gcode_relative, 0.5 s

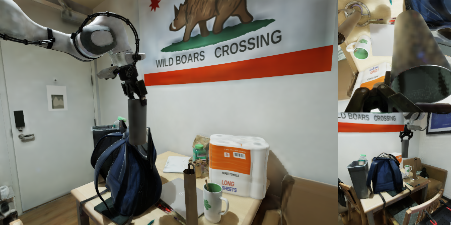R 658 -59 533, 34 -1 -94, 13 99 3, 81. Camera 223 -619 574, 74 66 -11, 66 -75 -1

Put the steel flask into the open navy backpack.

G91 G1 X1.5 Y2.7 Z3.2 A0.0 B-0.1 C-0.2 S41.2
